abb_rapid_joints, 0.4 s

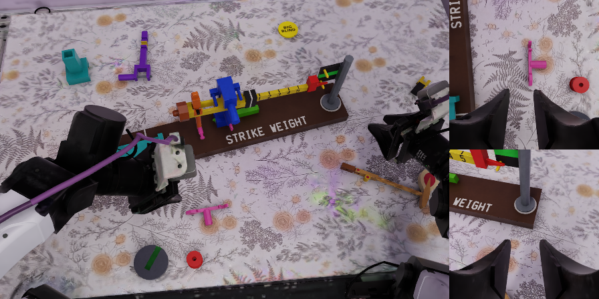R joints -20 57 17 21 -44 -13, 303 -297 127, 88 42 -23, 43 -90 0, 34. L joints -32 66 47 -34 36 41, 198 90 141, 12 -77 -63, -99 -12 -4, 26. Camera -47 19 813, 42 -2 -91, -7 -100 -1
T_ROB_R: MoveAbsJ [-20.2,56.7,16.7,21.3,-44.4,-12.9], vmax, fine, tool0;
T_ROB_R: g_MoveTo 33.8;
T_ROB_L: MoveAbsJ [-32.0,65.7,47.2,-34.2,36.1,40.5], vmax, fine, tool0;
T_ROB_L: g_MoveTo 25.9;

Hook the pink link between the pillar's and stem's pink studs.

T_ROB_R: g_MoveTo 34.0;
T_ROB_L: MoveAbsJ [-41.2,69.0,32.3,-18.8,21.1,37.4], vmax, fine, tool0;
T_ROB_L: g_MoveTo 26.4;
